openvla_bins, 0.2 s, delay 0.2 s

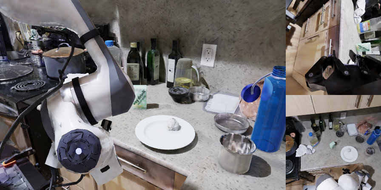R -125 154 668, -7 19 98, 28 -94 21, 49. Camera 624, 0 -91 -42

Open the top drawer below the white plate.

134 139 137 137 140 124 120
